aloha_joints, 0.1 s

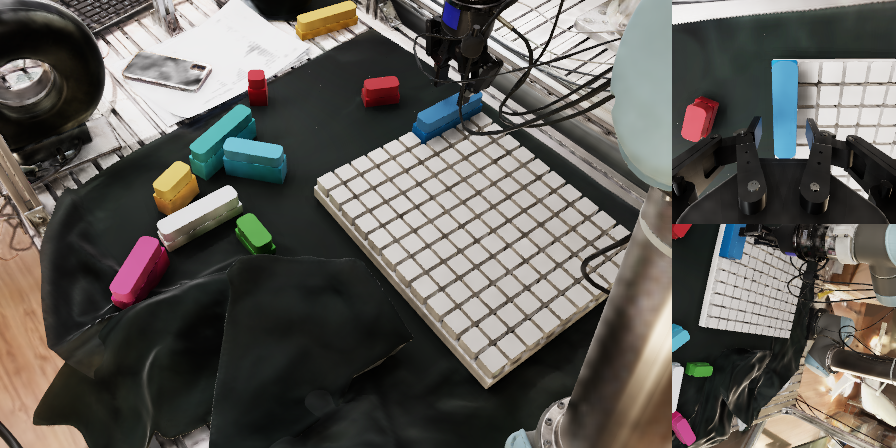R joints -32 -74 88 -103 -90 64, 557 -224 109, 0 0 -100, -100 9 0, 50. Camera 133 387 716, 45 -40 -80, -65 -76 2
[-0.552, -1.299, 1.531, -1.805, -1.579, 1.124, 0.58]

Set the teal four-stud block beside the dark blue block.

[-0.441, -1.200, 1.399, -1.768, -1.585, 1.157, 0.58]
